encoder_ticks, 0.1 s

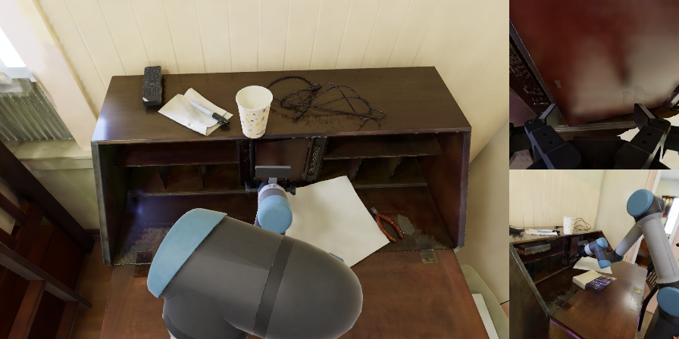R joints -201 -52 115 -201 -75 -13, 709 -63 58, 77 -2 -64, -3 -100 -1, 85. Camera 149 -4 877, 59 -1 -80, -2 -100 0
-243,1451,3358,-241,1198,1904,85

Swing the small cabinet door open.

-262,1433,3399,-259,1206,1893,85
